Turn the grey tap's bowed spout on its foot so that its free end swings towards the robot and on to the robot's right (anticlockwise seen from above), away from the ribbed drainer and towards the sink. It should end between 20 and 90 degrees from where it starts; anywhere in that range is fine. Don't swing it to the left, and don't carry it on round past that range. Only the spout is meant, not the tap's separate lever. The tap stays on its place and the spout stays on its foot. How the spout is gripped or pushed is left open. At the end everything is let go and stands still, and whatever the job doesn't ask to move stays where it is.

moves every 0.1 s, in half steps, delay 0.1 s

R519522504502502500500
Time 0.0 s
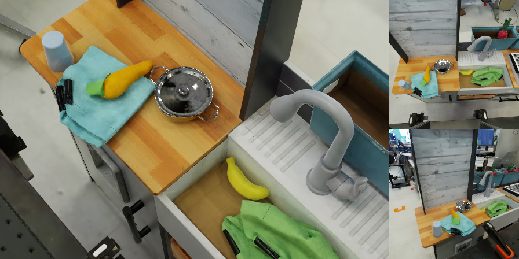C562 R454605309558568545562499422074

R539544506506504497500
R547574507504506502500
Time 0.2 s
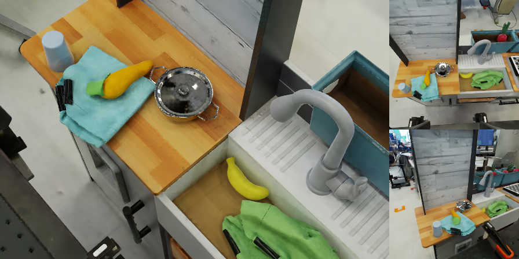C562 R458601312563560549562499421074

R544616495499508512500
R542632498498508516500
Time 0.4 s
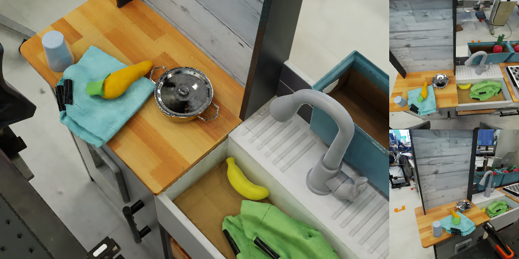C562 R463605312566557549560499420074

R519610494496506519500
R520602496500506516500
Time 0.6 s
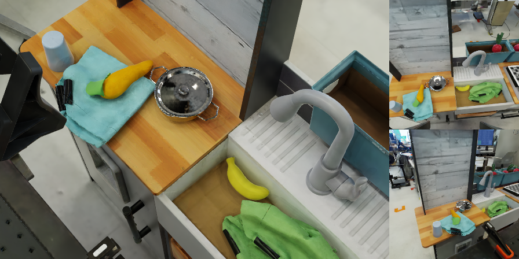C562 R467612313566558548558500419074

R530600501505508512500
R540616500505510514500
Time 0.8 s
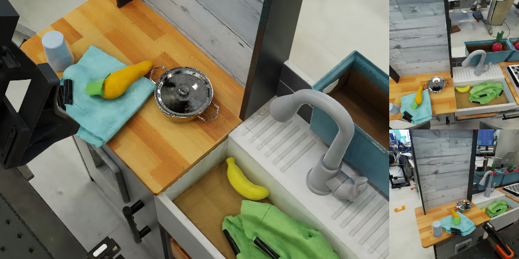C562 R471613314569552549557502418074

R515614492498508520500
R515612494500508520500
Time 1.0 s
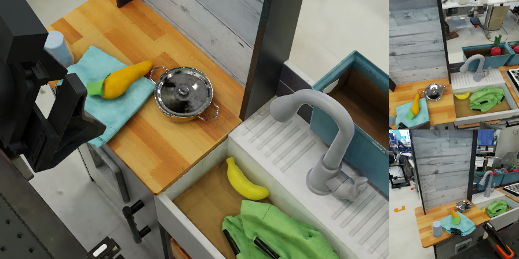C562 R475619315570553548555504416074

R526604501507510513500
R538614500509514513500
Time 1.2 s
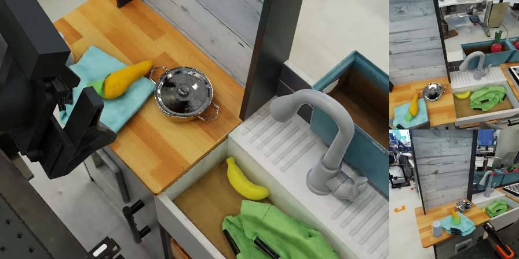C562 R478620316571550549554505416074

R534632496508514519500
R534634498508514519500
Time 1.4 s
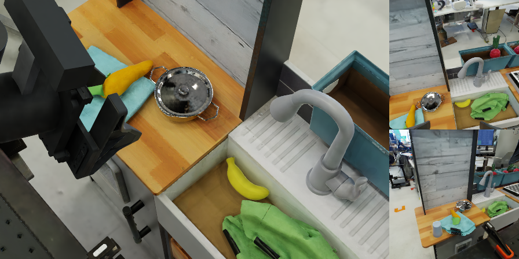C562 R485626318574546549551509414074

R536628500510514517500
R536624500510514517500
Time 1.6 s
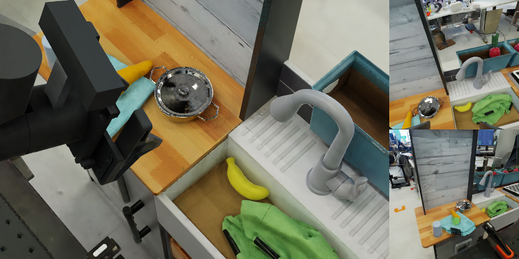C562 R490631320576542549548513413074

R536624500510516517500
R540618502510516515500
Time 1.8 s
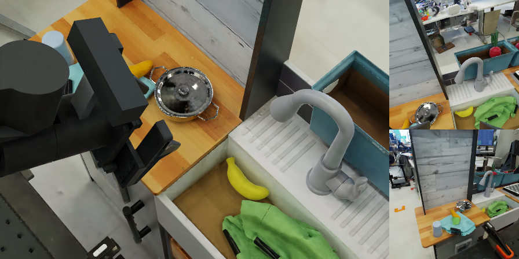C562 R494638321577541548546516413074

R549604505511516513500
R559588510511516509500
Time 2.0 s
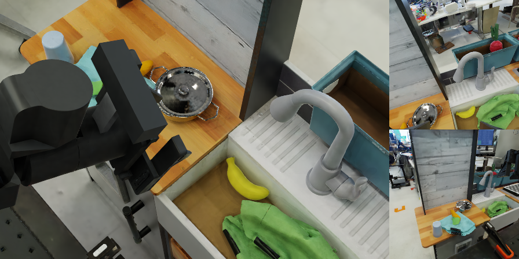C562 R497646323578541548544520412074

R568576511513518505500
R570572513513516505500
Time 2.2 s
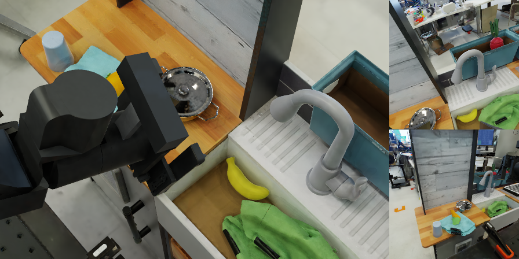C562 R502649325579539548542523412074

R568576513511516507500
R568578513509516507500
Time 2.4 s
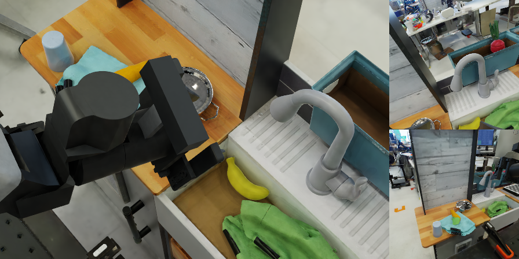C562 R510653328581535547539527412074

R568576515507514507500
R568572517505512508500
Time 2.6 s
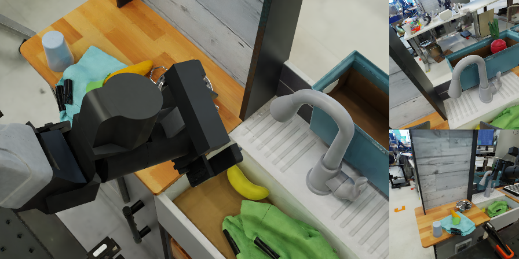C562 R516656331582534546537529412074

R556564512503512508500
R552564513499510510500
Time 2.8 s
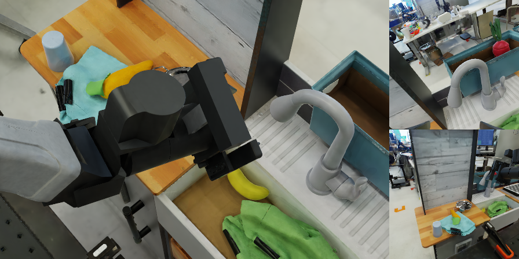C562 R522657334583532546537531412074

R550566515497508510500
R535562508497506510500
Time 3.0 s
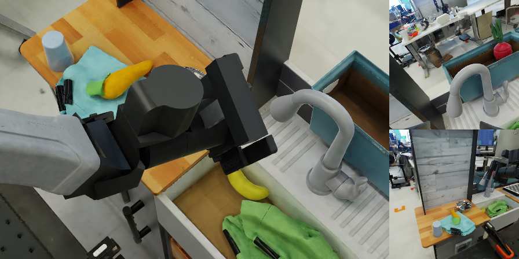C562 R527658337584532545535531412074

R527562507495506511500
R525562507495504511500
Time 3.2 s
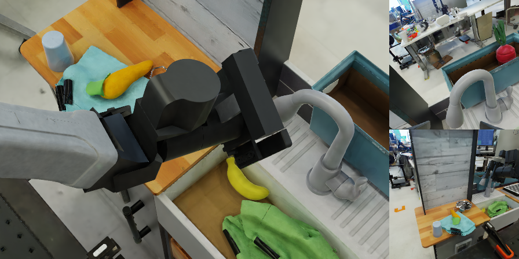C562 R530659338584532544535531412074

R521560506495504511500
R515560506495504511500
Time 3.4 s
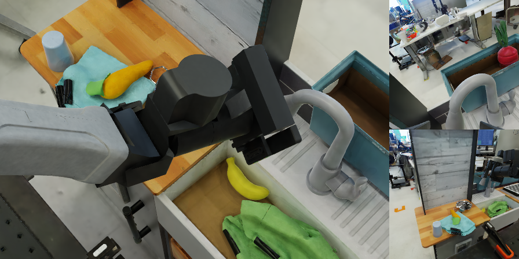C562 R532659340584531544535531412074

R513562505495504511500
R513562505495504511500
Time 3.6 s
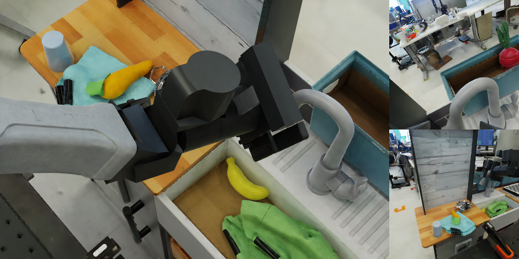C562 R535659341584531544535531412074

R508562501495504511500
R504562500495504511500
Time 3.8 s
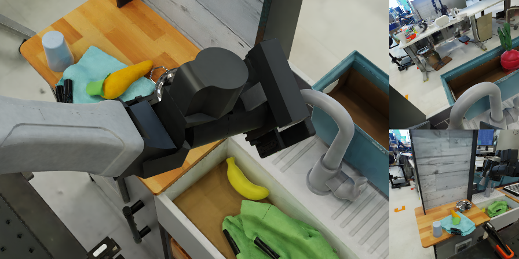C562 R536659342584531544535531412074

R504562500495504511500
R500562496495504513500
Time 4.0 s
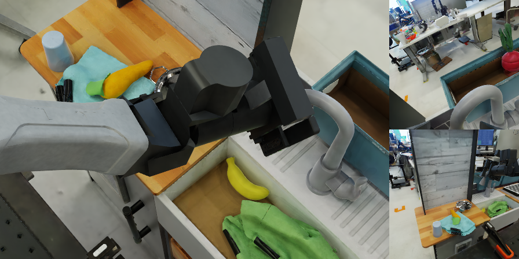C562 R538659343584531544535531412074

R498564498495504513500
R500562500495504513500
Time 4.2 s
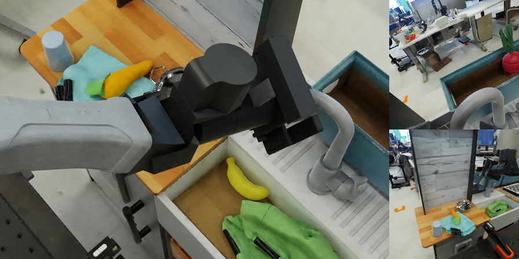C562 R539659343584531544534531411074

R498564498495504511500
R493564495495504511500
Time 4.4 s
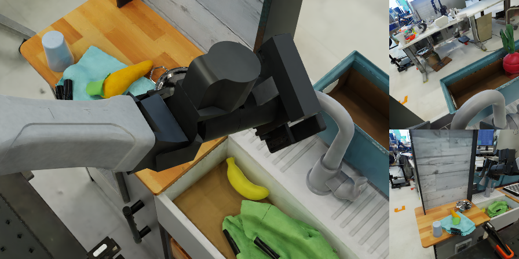C562 R540659343584531544534531411074

R489564493493502511500
R489564493495502511500
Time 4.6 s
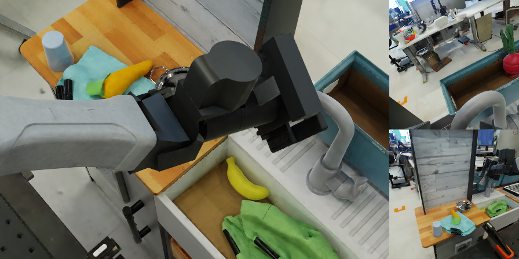C562 R540659344585531543534531411074

R489562495495502511500
R489562495495502511500
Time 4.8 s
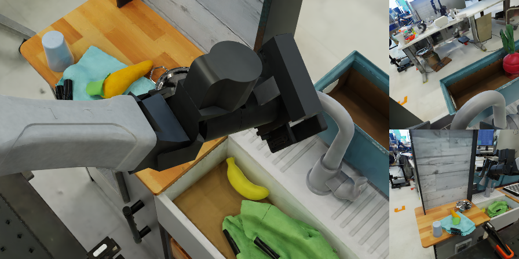C562 R540660344584531543534531411074

R489556495495502511500
R491536495497502508500
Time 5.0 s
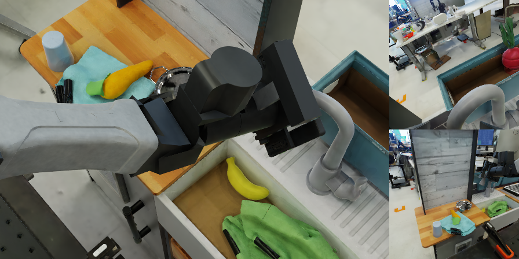C562 R539666343584535542532531411074

R496510500
R500494502
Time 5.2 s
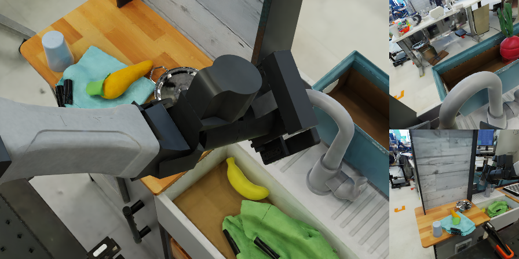C562 R538668342583537542531531410074

R500492502
R500492502
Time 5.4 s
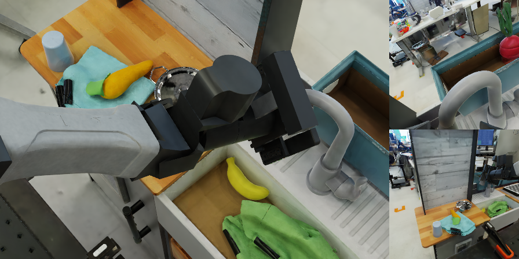C562 R538668343583537542531531410074

R500492502
R500494502
R500494502
R500494502
R500494500
R502494500
R500494500
R500494500500500498493
R502494500500500498493
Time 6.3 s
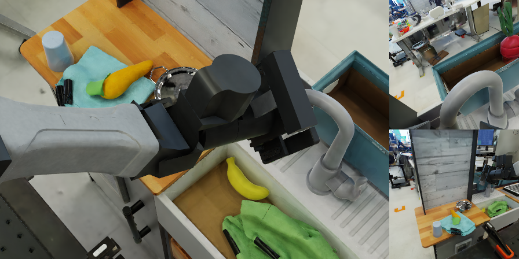C562 R538668343583537542531531410069

R500494500500500498487
R500494500500500498487
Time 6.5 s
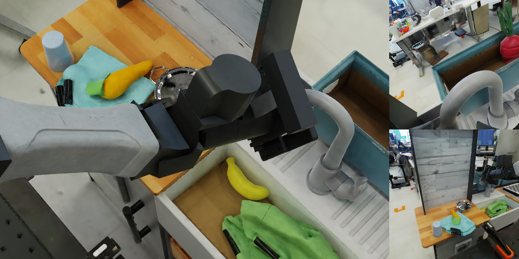C562 R538668343583537542531531410060

R500496500500500498487
R502496498500500498487
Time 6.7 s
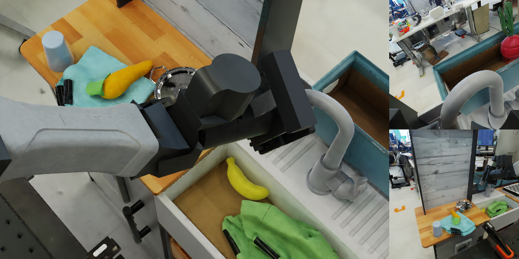C562 R538668343583537542531531410049

R502496498500500498487
R503498492498502500487
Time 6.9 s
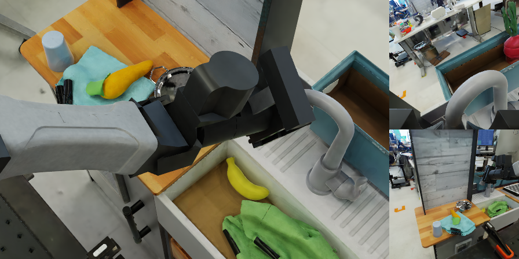C562 R537667344583536543532531411035

R503498494498500500487
R503498492498500500487
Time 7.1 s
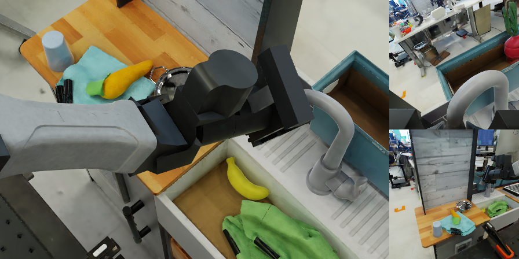C562 R537667345583536543532532411031

R503500492498500500493
R503500492498500500493
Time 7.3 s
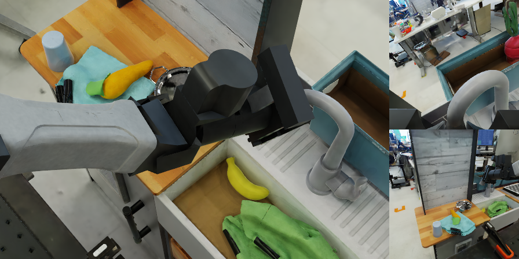C562 R537667345583536543532532411030

R499500488498494500493
R496500484498486500490
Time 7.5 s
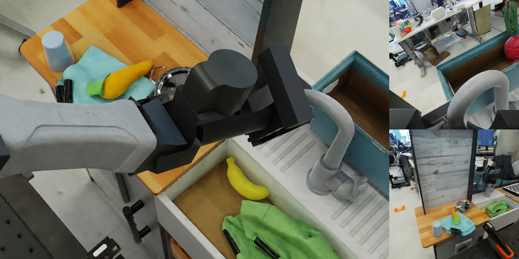C562 R537667345583536543532532411030

R490500477498474500490
R487500471498464500490
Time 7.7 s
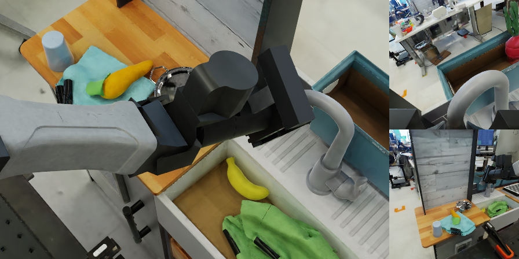C562 R537667344581537546536532412030

R484500467500456500490
R484500465500452498490
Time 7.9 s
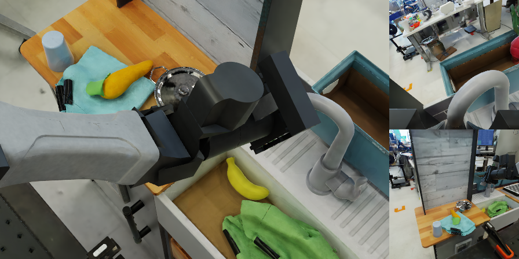C562 R536667343577537552543532415030

R484500463500448498490
R486498459500448498490
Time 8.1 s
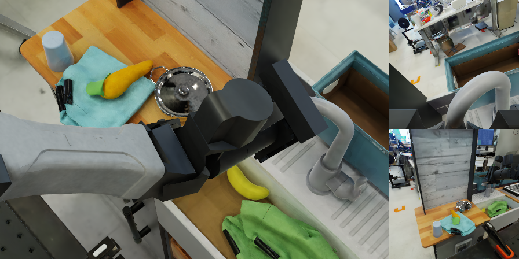C562 R534667341568537564555532423030

R488498459500448498490
R492496461502450498490
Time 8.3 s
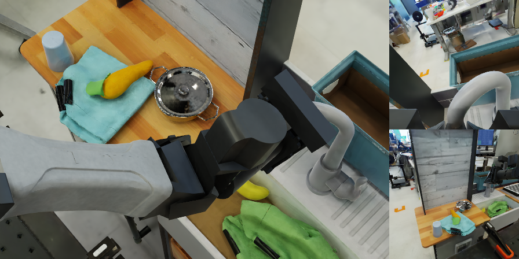C562 R532667338558538572566531431030

R497496472504464498490
R503498476506468497490
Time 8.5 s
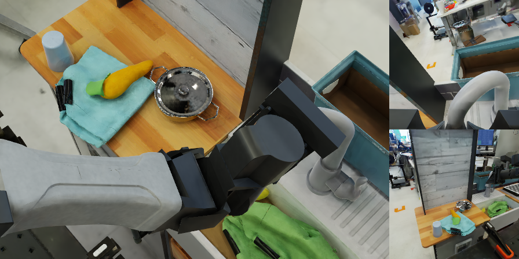C562 R532667335550538578572530438029

R504498479506472499490
R506496479506472499490
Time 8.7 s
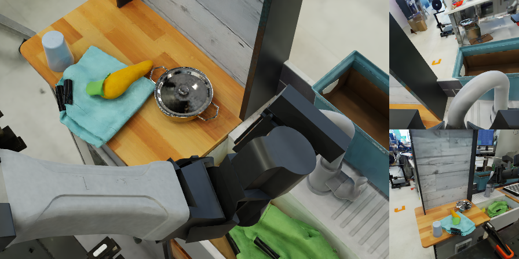C562 R531667334545539581576530443029

R506496479508472499490
R508496479508470499490
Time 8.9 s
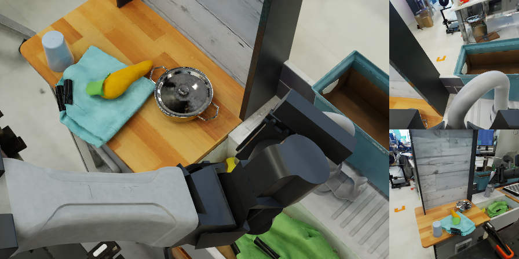C562 R531667332539540583580531448029

R508496485510478499490
R509496489510482497490
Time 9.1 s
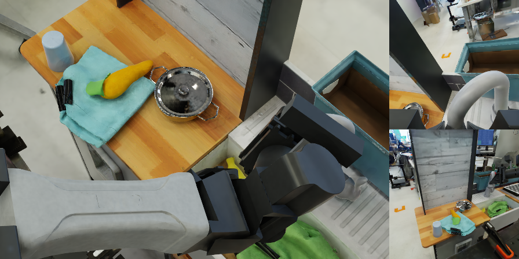C562 R531667331533539586583532454029

R509498491508484497490
R510496495508488497490
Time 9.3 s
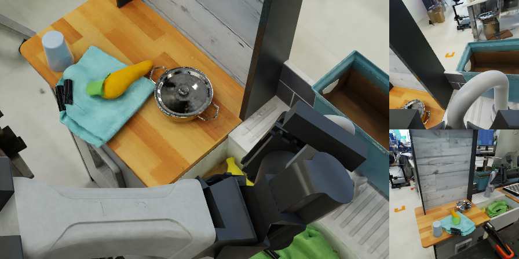C562 R531667330530539587584532457029

R510496497508492497490
R508498499506496497490
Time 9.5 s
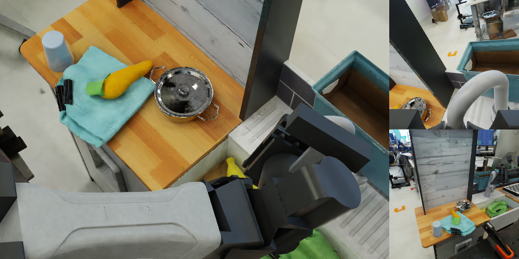C562 R531667329528538588585532459029

R508498501506498497490
R508498501506498497490
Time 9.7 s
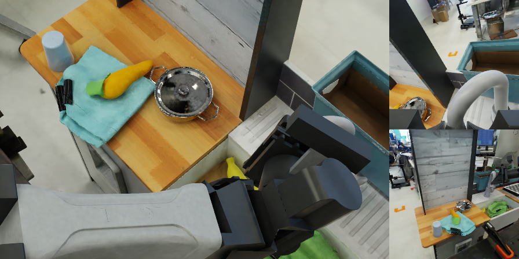C562 R531667329528538588585532459029

R508498501506498499490
R508498501
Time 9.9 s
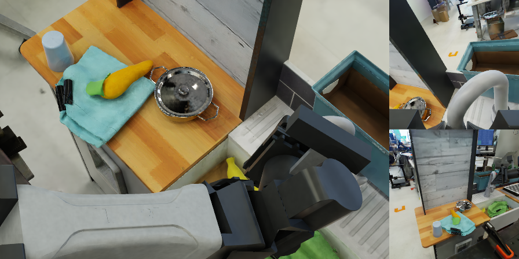C562 R531667329527537589586532460029

R508498503
R509498505
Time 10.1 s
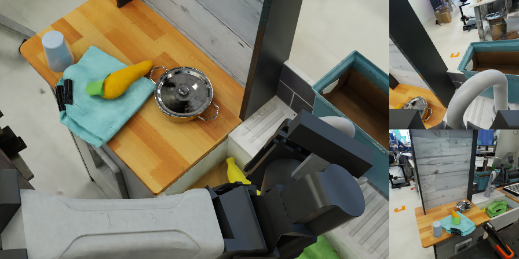C562 R531667329526536589586533461029

R509498505
R509498505
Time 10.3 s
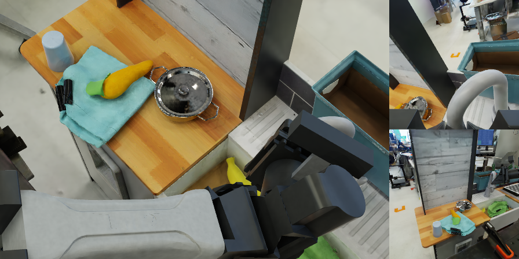C562 R531667329526536590586533462029

R509498505
R509498507
R509498505500502498540
R509498505500502498540
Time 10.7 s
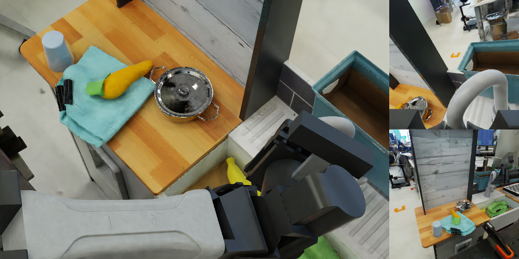C562 R531667329526536590586533462038

R504500504500502498536
R494518501498502504514
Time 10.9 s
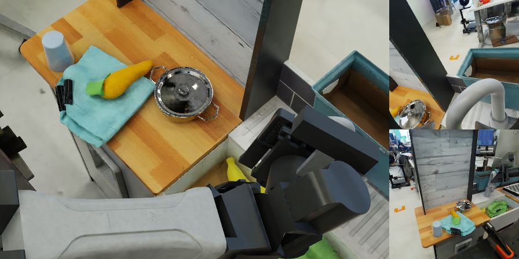C562 R533664329528534590588530462074

R490524499499502508500
R488524497499502508500
